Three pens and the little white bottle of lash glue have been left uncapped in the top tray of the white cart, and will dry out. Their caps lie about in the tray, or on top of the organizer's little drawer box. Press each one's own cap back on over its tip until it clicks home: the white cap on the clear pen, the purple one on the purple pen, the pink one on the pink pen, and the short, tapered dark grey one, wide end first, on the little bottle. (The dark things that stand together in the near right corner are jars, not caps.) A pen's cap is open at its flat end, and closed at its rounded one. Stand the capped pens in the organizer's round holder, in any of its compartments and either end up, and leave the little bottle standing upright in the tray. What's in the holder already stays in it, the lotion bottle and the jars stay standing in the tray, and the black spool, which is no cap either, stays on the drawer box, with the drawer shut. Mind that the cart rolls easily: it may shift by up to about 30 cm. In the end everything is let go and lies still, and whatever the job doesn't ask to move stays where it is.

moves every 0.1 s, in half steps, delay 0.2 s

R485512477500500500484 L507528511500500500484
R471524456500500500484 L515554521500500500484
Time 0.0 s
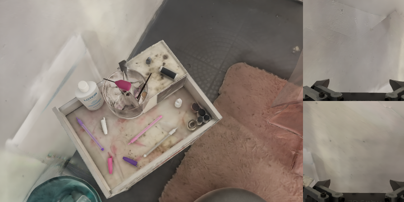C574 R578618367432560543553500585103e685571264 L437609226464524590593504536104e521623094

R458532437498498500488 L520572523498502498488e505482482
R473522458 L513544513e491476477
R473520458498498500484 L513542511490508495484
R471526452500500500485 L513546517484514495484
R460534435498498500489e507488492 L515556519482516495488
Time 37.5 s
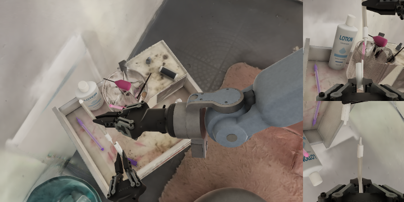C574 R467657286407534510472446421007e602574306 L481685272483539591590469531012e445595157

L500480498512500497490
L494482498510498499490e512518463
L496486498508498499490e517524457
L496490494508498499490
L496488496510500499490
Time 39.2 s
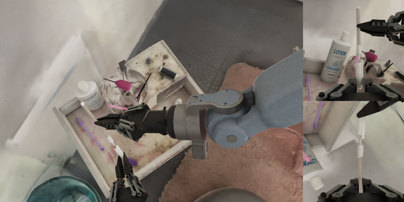C574 R468659285407536509471446421007e602574306 L482678270483525595588461526012e452605139

R511514483
R511516483 Le520520473
R513520481 Le522522469
R513520479
R516524475498496498494 L491488507504498502490
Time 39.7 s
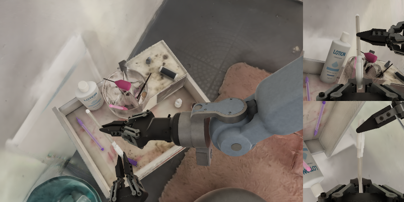C574 R470662282407536509471446421007e602576306 L482678270483525595588461526012e454607136

R514526473496496496494 L485478515506498502490
R514528473496496494494 L483474519506498502490e517516481
R518534467494496494494 L478468523508498503490e520518477
R516532467494494494494 L481470519508498503490
R516530467494494494494 L481470519508498503490
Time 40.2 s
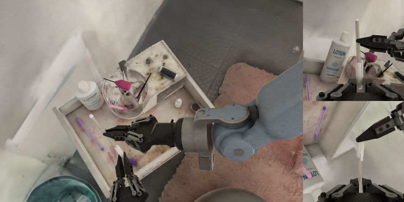C574 R472665280407536509472446421007e601578305 L482678270483525595589461526012e456609134

R512522473496496494494 L485476515506498502490
R510518477498496494494 L487480511506498502490
R507514480498496496494 L489484507
R507510482 L489484507504498502490e519516479
R507508486 L492488505e522516475
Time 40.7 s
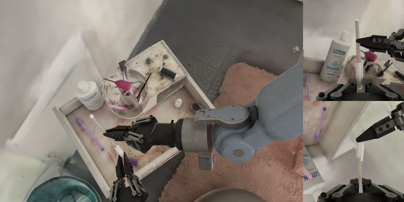C574 R472665280407536509471446421007e601578305 L482678270483525596589461525012e457610132

R505504490498498498494 L494492504502498500490
R502500494 L496494502
R500498496 L496496502
R500498496 L496496502
R500498496 L494496502e513508485
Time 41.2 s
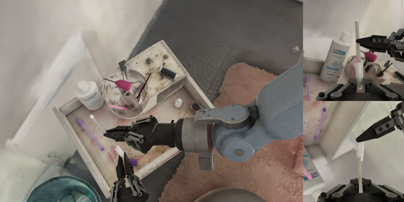C574 R472665279407536509471445421007e601578305 L482678270483524596589461526012e459612130

R500498494 L494496502e513508485
R500500494 L494496502
R500500496 L494498502
R500500496 L494498502
R500500496 L496498502
